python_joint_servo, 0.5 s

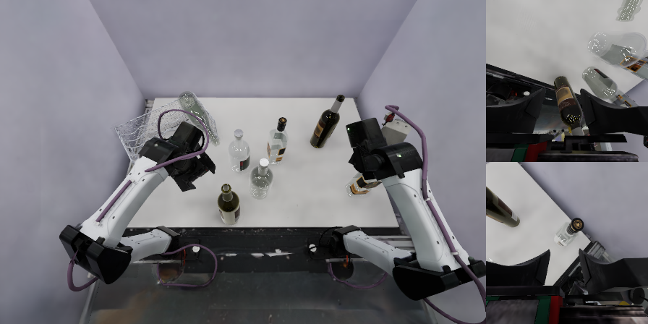R joints 15 61 75 -76 50 40, 209 -368 274, 48 -66 -58, -68 -69 24, 64. L joints -27 69 70 -70 -4 -63, 208 182 189, 33 -8 -94, 55 -79 26, 80. Camera -112 44 853, 50 -1 -87, -1 -100 0
right.servo_j([0.261, 1.072, 1.305, -1.331, 0.880, 0.693])
right.gripper.move(0.064)
left.servo_j([-0.469, 1.208, 1.217, -1.228, -0.072, -1.095])
left.gripper.move(0.080)

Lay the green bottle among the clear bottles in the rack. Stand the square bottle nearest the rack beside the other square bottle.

right.servo_j([0.274, 1.043, 1.353, -1.047, 0.545, 0.347])
left.servo_j([-0.396, 1.219, 1.256, -1.431, 0.198, -1.430])
